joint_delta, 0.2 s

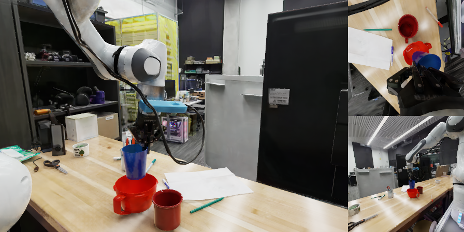R joints 18 -7 -13 -132 3 121 -60, 471 51 187, -9 5 -99, -88 46 11, 4. Camera -38 -386 442, 82 53 -21, 54 -84 -1

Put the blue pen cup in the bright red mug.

R502506499491502516503496
